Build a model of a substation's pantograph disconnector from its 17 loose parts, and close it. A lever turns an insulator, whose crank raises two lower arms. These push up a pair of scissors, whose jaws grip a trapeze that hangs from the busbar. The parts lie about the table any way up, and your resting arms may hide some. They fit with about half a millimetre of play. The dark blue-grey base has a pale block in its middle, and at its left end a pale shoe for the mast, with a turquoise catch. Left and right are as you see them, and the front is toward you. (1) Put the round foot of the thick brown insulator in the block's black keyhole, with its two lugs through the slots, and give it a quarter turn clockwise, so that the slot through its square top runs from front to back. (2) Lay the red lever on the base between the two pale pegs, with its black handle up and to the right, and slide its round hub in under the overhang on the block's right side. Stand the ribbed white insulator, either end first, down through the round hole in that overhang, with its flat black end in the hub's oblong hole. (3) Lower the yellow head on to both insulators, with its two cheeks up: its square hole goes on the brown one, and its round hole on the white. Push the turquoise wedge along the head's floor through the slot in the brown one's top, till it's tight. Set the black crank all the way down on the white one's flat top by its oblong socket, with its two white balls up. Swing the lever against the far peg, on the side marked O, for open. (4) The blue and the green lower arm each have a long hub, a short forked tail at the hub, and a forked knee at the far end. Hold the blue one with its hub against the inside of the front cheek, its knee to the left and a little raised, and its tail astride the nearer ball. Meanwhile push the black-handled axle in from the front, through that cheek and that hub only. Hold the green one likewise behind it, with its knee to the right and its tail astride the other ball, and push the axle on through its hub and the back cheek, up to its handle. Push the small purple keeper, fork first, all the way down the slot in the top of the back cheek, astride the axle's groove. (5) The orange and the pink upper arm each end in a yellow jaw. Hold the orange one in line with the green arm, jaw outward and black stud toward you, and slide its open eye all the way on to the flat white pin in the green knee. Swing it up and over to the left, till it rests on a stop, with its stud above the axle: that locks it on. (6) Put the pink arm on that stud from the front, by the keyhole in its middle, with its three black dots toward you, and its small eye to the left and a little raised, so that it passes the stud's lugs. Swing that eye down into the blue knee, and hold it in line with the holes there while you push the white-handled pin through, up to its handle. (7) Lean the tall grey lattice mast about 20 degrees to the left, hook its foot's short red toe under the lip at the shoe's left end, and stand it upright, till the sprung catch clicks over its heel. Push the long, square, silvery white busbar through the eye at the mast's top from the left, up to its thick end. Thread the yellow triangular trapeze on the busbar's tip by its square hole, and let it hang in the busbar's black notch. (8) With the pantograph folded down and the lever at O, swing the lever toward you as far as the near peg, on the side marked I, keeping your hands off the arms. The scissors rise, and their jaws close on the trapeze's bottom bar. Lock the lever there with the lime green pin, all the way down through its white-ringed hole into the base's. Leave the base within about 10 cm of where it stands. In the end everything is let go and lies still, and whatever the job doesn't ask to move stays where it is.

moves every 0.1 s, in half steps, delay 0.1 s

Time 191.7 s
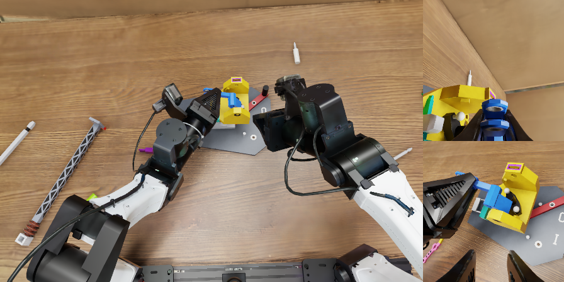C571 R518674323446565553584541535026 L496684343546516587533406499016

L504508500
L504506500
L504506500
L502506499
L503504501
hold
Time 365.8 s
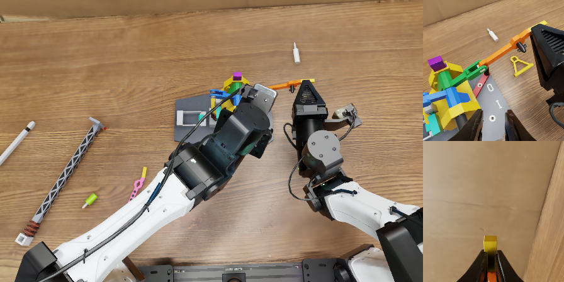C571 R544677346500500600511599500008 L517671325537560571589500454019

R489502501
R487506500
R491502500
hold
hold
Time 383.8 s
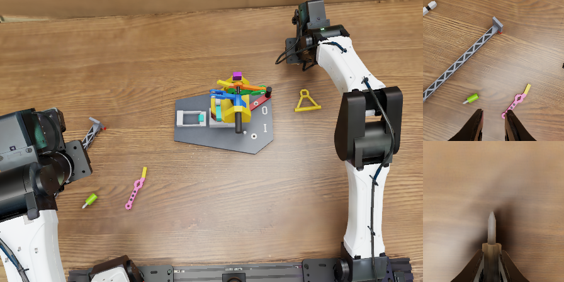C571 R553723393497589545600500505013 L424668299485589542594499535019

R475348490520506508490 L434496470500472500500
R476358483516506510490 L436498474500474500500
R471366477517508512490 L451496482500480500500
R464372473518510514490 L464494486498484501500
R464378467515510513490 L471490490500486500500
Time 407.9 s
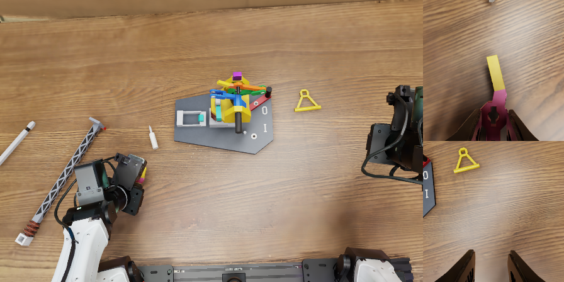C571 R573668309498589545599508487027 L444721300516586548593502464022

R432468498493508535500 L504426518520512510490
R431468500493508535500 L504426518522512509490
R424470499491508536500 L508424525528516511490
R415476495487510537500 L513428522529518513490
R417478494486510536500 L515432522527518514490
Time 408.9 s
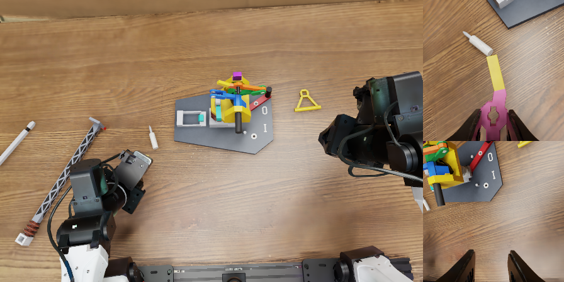C571 R546662306469588535589540478027 L449705302518577562584521450022

R412498494482510531500 L518432527532516515490
R412506492479510530500 L518434527534516515490
R410514493477510529500 L518438527532516515490
R413520491476508528500 L517442525531516514490
R414520493476508528500 L518448523529516513490
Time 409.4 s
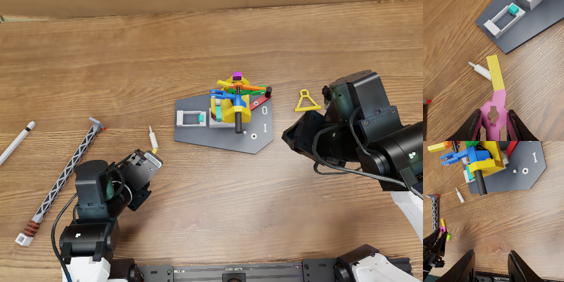C571 R529661306453582532579555474027 L454698304521568570574535443022

R411518495477508527500 L520450522529516515490
R412516494479508526500 L520454519529516513490
R412520494479508526500 L520460517527516514490
R411522497480508528500 L520468514526516512490
R414524498479506526500 L521474512524518513490
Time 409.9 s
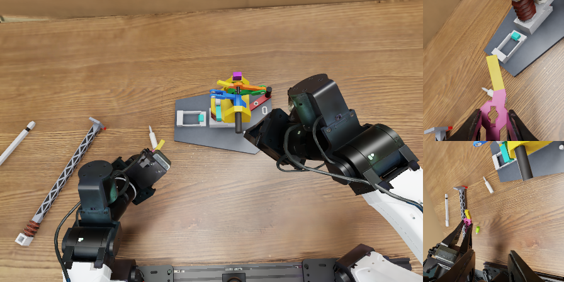C571 R509661308437572530565570470027 L459690308526556578563551442022

R417532498477506525500 L521474512524518513490
R414536502477506527500 L525470515527520514490
R428536499479504521500 L526472512524520513490
R440542500480504514500 L529474510524522513490
R449542505487502509500 L529476510524524513490
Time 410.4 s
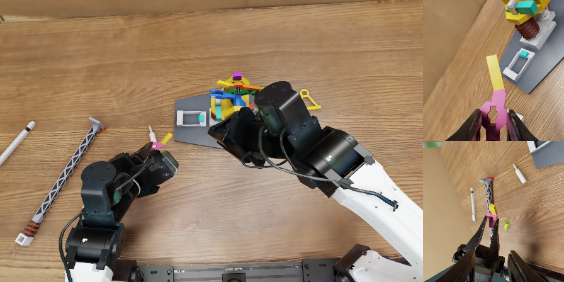C571 R494664310427561529552578465027 L462686311530547583553564445022

R454540507489502505500 L529478508522524514490
R472534502489500501500 L532482507522526514490
R485524501492500497500 L534484506522526514490
R491516500 L529486504519522511490
R493514499 L524486504519522511490
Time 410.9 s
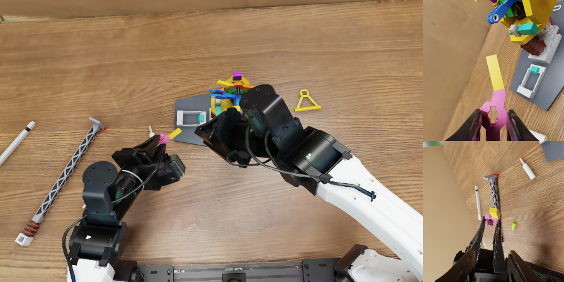C571 R488668311424559528548579462027 L466681314538537585539577449022

R493514499 L521484506522520509490
R493514499 L518484505522520509490
R496508502497500499500 L513486505521516507490
R502498504500502500500 L510482506521514507490
R502494504 L506488504515510504490
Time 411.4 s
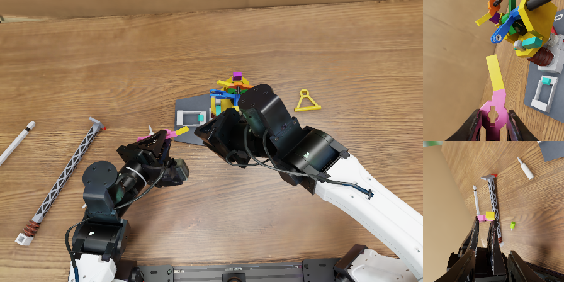C571 R488669311424560527548579461027 L470678316546527585529586457022

R502494504 L504494498508506503490
R502494504 L503498496
R502494504 L502494499
R502494504 L500496500
R502494504 L500494500
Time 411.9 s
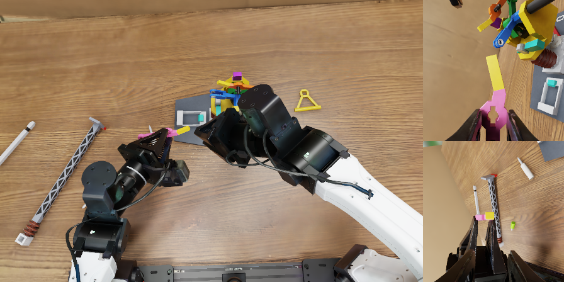C571 R488669311424560527548579461027 L470678316548525584525588459022

R501494502 L500494500
R501494502 L500496500
R501494502
R501494502
R500494500
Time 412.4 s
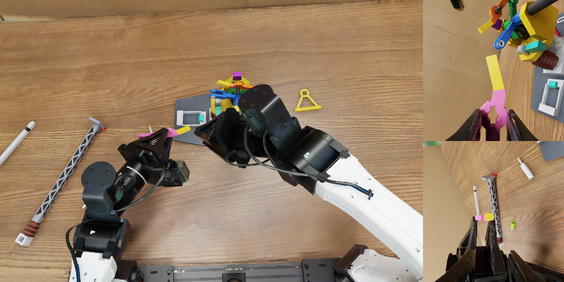C571 R488669311424560527548579461027 L470677316548524584525588460022

R500494500
R500494500
R482508504
R469520509503502501500
R467530510
R470542510498504496500
R472540511
R476540510497502495500
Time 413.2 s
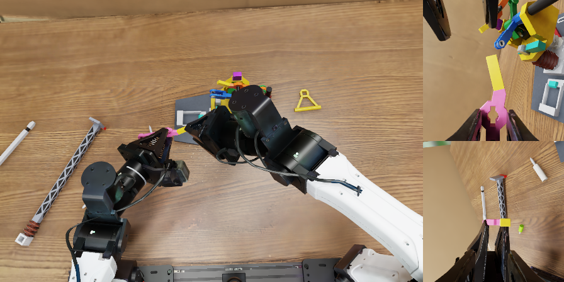C571 R482668313422555530545582464027 L470677316548524584526588460022

R479538508496502495500
R482532509
R485532505
R484534503
R483534502497500495500
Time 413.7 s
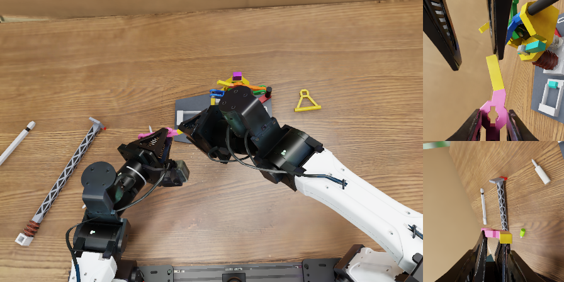C571 R479671315422556530544582463027 L470677316548524584526588460022

R487536502497500495500
R491530500497500495500
R496526500497500495500
R496526497497500495500
R495526498497500495500
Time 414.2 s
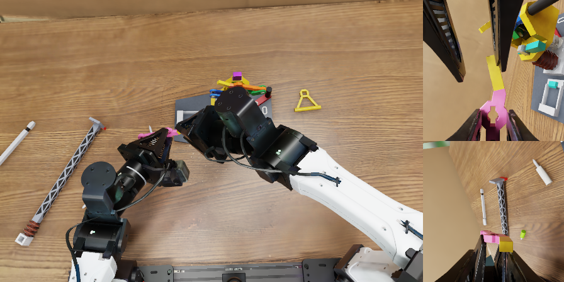C571 R478673315423556530544582464027 L470677316548524584526588460022

R496526497496500495500
R497522499
R500516500
R501512497
R501510497
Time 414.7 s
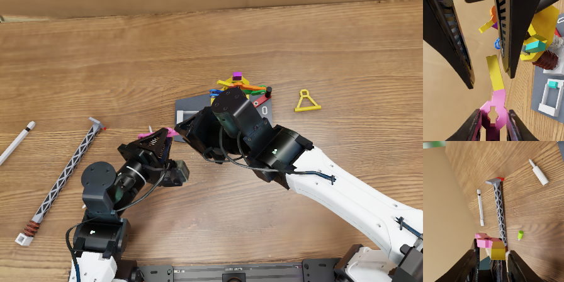C571 R477675315423557530546581463027 L470677316548524584526588460022

R501508497
hold
hold
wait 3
R500500500500500500473
R500500500500500500473
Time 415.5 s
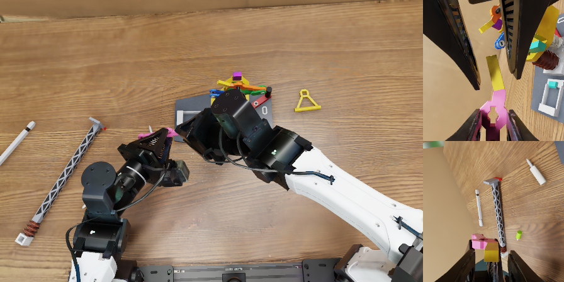C571 R477676315424558529546580462008 L470677316548524584526588460022

R500500500500500500492
R500498500500500500493
R500498500500500500493
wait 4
L504498498499502498514
R500500500 L507498496500506500510
L502482477506508499509
R502502499 L495466458514512502500
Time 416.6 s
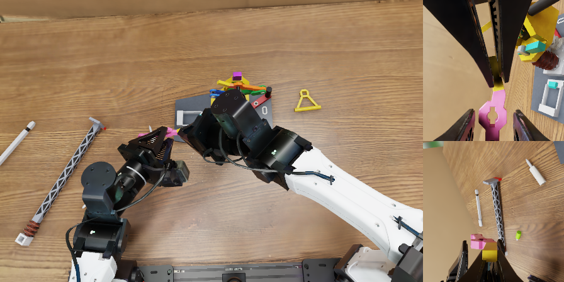C571 R477676315424558529546580462008 L470678315549525584526587459032

L477452449517506503500
R502504499 L467448447516500505500
L473454458514498506500
R501504497 L489472472507502505500
L502490481497506504500
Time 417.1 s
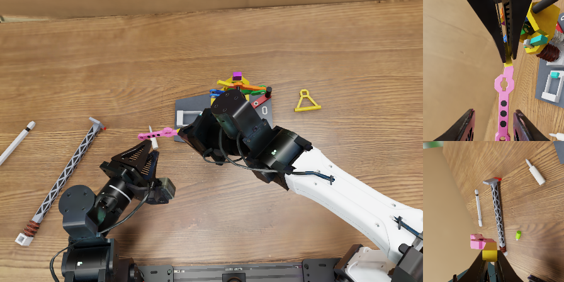C571 R477676315424558529546580462008 L463672306546520587527589465032

R523516493504498505493 L501490493499504507500
R548526490509498509493 L496478500508500512500
R574526488513500514493 L501470493518500518500
R585504501523502520493 L507472483522498523500
R570490501523500520493 L509474482522498523500
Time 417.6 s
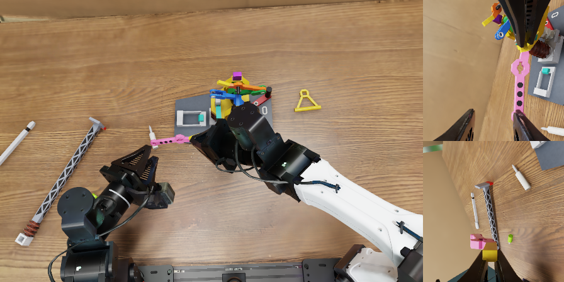C571 R485684314422553533542583464008 L464674304546523586524590463032

R562490503522498518493 L530496498516502523500
R558490505522496518493 L547520515510504524500
R563488509525498519493 L560536526505506524500
R548488503520496514493 L536540527500496522500
R549494505519496515493 L535532534504494522500
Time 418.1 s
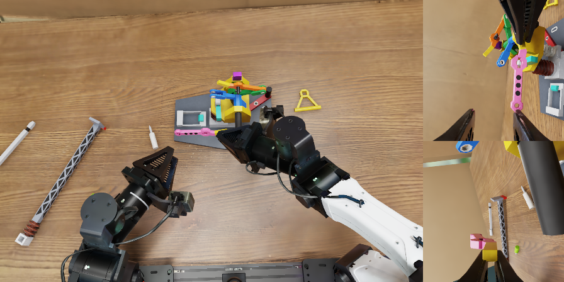C571 R499685318418536544527593475008 L477675304553521582510595470032

R556496510522496518493 L543514541515496522500
R565502515522496518493 L552516546515498522500
R560508522520496517493 L543514546514496520500
R549514527516494514493 L532500542515494517500
R542520526512494512493 L525486537516494514500
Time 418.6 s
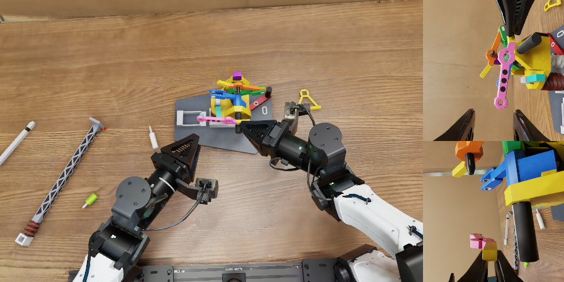C571 R510683324416517552513599490008 L487676312553517583502598478032

R529516513506492508493 L518478527514496511500
R512506512503492505493 L509470518514496506500
R503494514504492503493 L503470512512498505500
R501488520505494502493 L503474510511498504500
R500476527508496503493 L504476507508498503500
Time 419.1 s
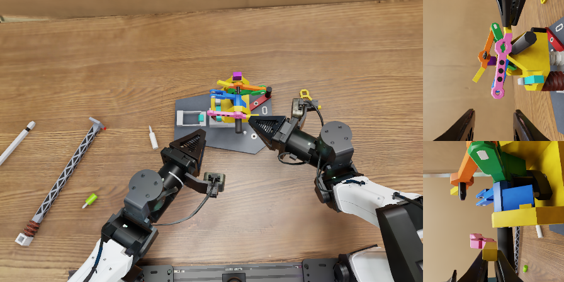C571 R514687328415512551509599493008 L489679315551519584497598480032

R501470529511498504493 L502478508508498503500
R501470529511498504493 L501480506508498503500
R502474528509498505493 L501482506505498502500
R502474526509498505493 L501486506505498502500
R502476523508498503493 L501486506505498502500
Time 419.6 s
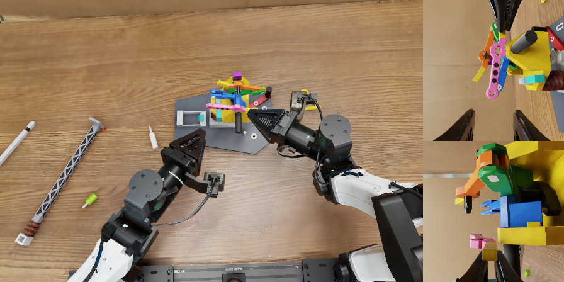C571 R514686331414509551508600496008 L489678315551519584497598480032

R503476516508498503493 L500486504505498502500
R504478513507498501493 L500486504505498502500
R503480512505498502493 L500486504505498502500
R503480512505498502493 L500484504505498502500
R503482512505498502493 L500484504505498502500
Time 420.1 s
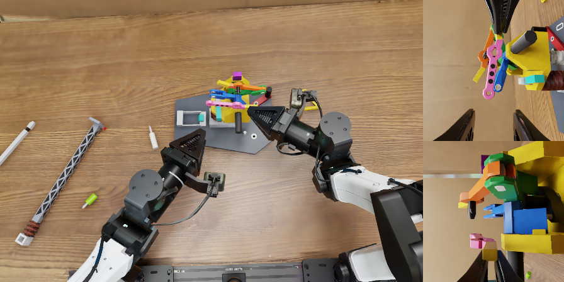C571 R514684333414508551507600498008 L489679315551519584497598480032

R502486508 L500484504505500502500
R502494504 L502484504
L502486504
L502486504
L501490502
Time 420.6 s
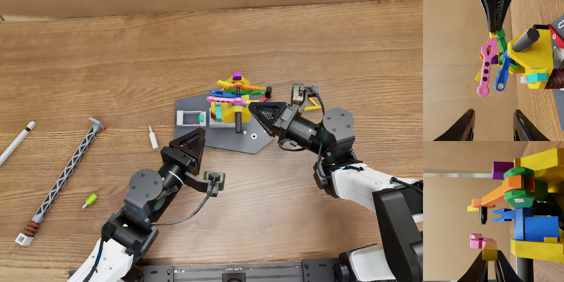C571 R514683334414506550507600499008 L489678316550518585496598482032

L503494501
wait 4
R503500505
R504500509
R503500512
R503500510
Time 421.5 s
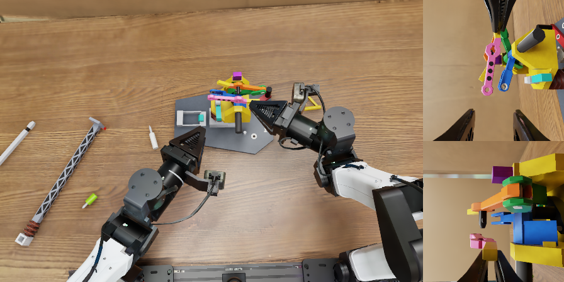C571 R515683335414506551507600499008 L489677316550517585496598483032

R500500509
R499500507
R498500505
hold
R499500503
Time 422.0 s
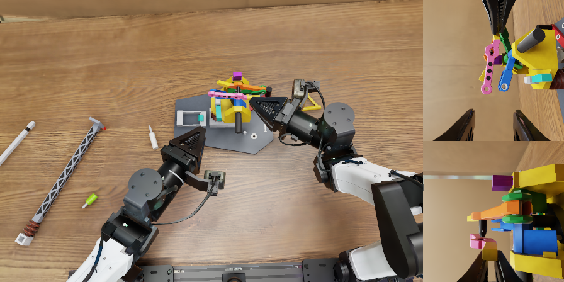C571 R515683337414506551507600499008 L489677316550517585496598483032

R499500503
R500502504
R500502504
R500502504
R500500504
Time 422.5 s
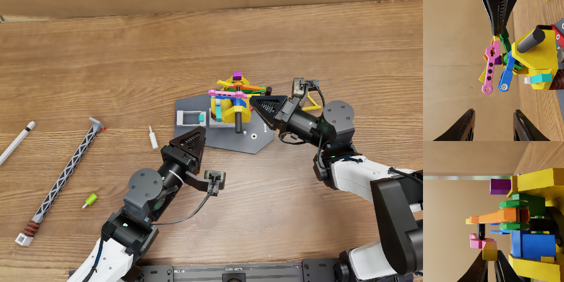C571 R515683338414506551507600499008 L489677316550517585496598483032

R498498505
R499496507
R498498505
hold
hold
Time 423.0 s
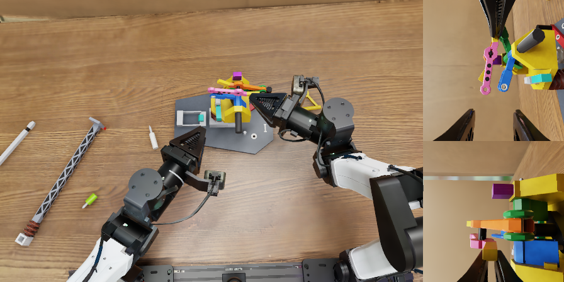C571 R515683339414506550506600499008 L489677316550517585496598483032

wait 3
R498498505
R499498512
R500498509
R501502511
R500502513
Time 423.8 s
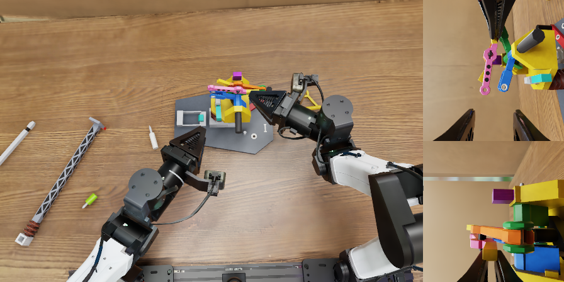C571 R515683341414506550506600499008 L489677316550517585496598483032

R501500511
R500500504
hold
hold
R502484499510500493493
R502466499520498486493
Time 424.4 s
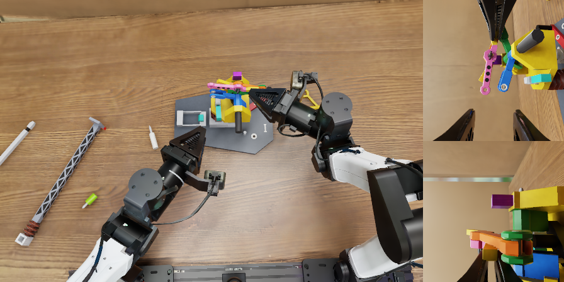C571 R514683342414507550507600499008 L489677316550517585496598482032

R504466498520500481493
R505466497520500481493
R506466499517500480493
R505466502517502480493
R501470497517500480493
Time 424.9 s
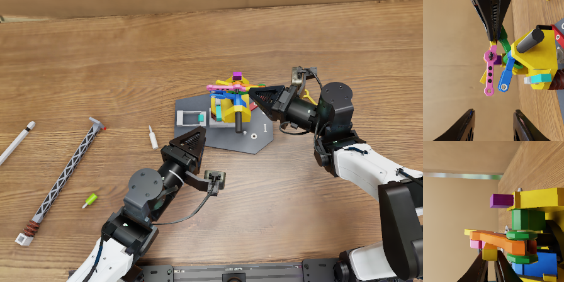C571 R514682342414516548518598499008 L489677316550517585496598482032

R496472493516500483493
R496474493514500484493
R497476495513502485493
R496476497514502487493
R496476497514502487493
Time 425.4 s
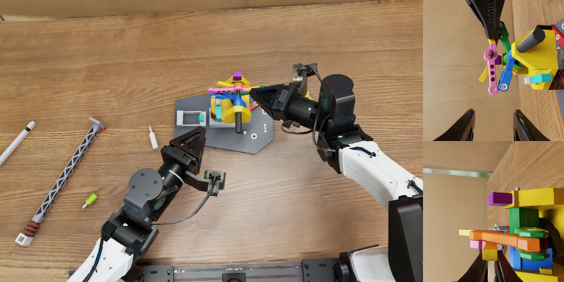C571 R515681341416525547528596499008 L489677316550517585496598482032

R496476500514502487493
R496476500514502487493
R496476500514502487493
R496476497514502487493
R495474498514502484493
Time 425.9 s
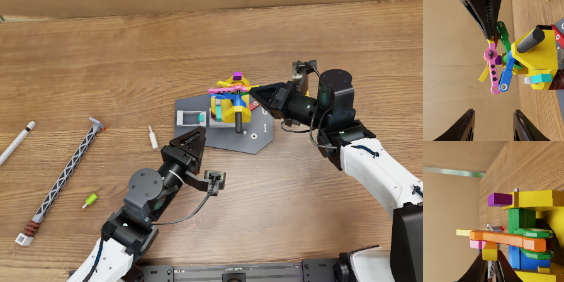C571 R515681341417531547535594500008 L489677316550517585496598482032

R496474500514502482493
R497480499510502484493
R499488498506502486493
R501494497503502487493
R500494496504502489493
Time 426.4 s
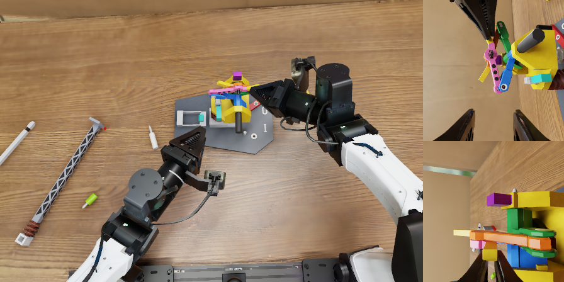C571 R515680341420538547542591499008 L489677316550517585496598482032

R500496496505504493493
R501496497505504493493
R500496496505504496493
R500496496506504495493
R500496496505504496493
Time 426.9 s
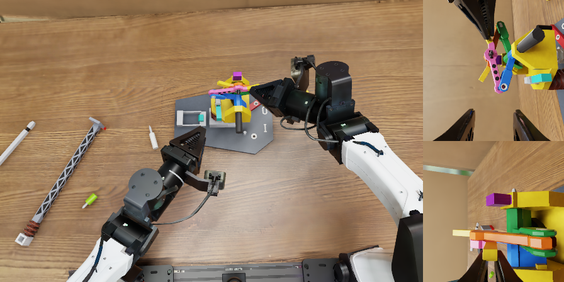C571 R515680342421539547544590499008 L489677316550517585496598482032

R500498496505502496493
R499498494
R499500494
R499502494
R499504494
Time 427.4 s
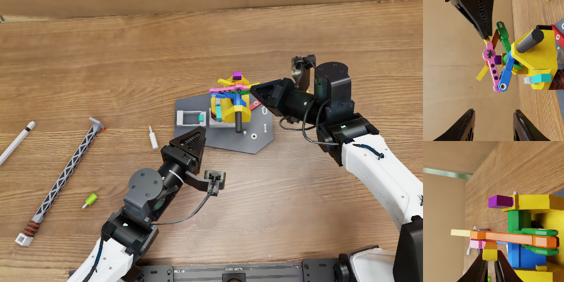C571 R515680342423540549546589500008 L489677316550517585496598482032

R498502496
hold
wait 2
R500496504504500494493
R502492508505502488493
R501490506504502485493
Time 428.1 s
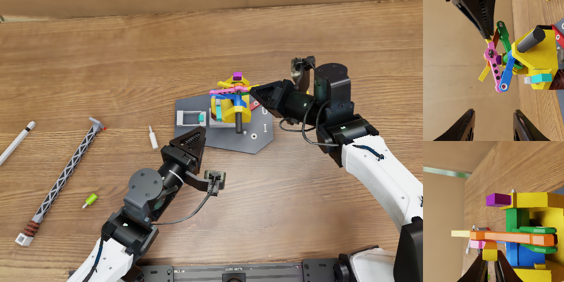C571 R515680340423542548548588500008 L489677316550517585496598482032

R500494504499500485493
R499494507499500489493
R499496507
R499496507
R499498507
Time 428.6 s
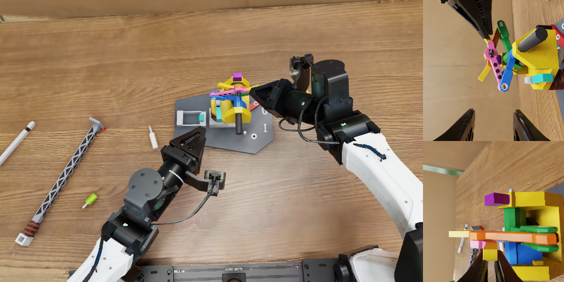C571 R515680340426546548553585500008 L489677316550517585496598482032

R499496507
R499496507
R499498507
R499498507
R498498505
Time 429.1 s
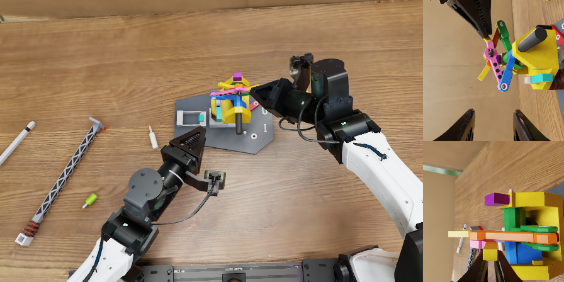C571 R515679340426547548554584500008 L489677316550517585496598482032

R500500504
R500502504
hold
hold
hold
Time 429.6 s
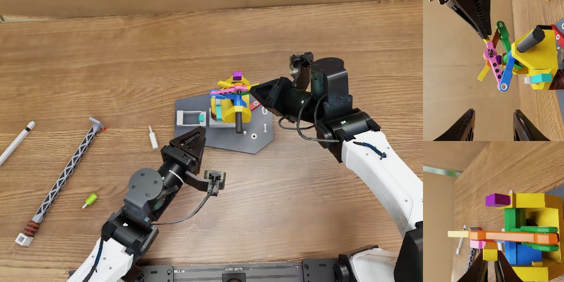C571 R515679341427547548554584500008 L489677316550517585496598482032

hold
R498500501
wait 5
L489492496497490488508
L478482491493482477509
L467490483485474469505
L459510480479470466500
L455530482474468466500
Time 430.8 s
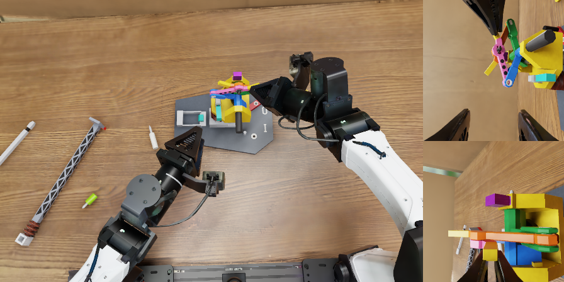C571 R515679341427547548554584500008 L487673313546514588510597479040

L453546481470466466500
L451556482468466467500
L450552484472466465500
L448550485473466464500
L449552487472466465500
